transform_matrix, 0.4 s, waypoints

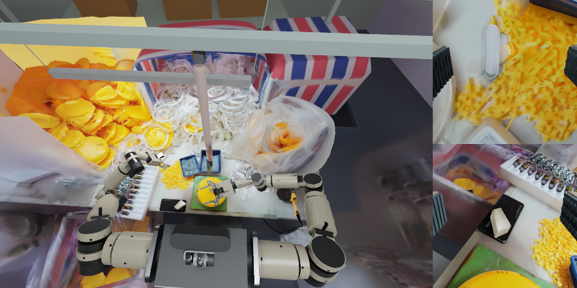R 259 51 211, -26 89 -38, 88 38 28, 74. L 500 323 98, 28 -33 -90, -77 -64 -1, 75. Camera 33 -43 1219, 48 3 -88, 6 -100 0
right matrix: -0.389 0.884 -0.260 0.259 0.261 0.377 0.889 0.051 0.883 0.278 -0.377 0.211; gripper: 0.074
left matrix: 0.572 -0.771 0.280 0.500 -0.697 -0.637 -0.330 0.323 0.433 -0.006 -0.901 0.098; gripper: 0.075

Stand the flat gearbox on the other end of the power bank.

right gripper: 0.075
left matrix: 0.735 -0.311 0.603 0.558 -0.276 -0.949 -0.153 0.317 0.620 -0.054 -0.783 0.088
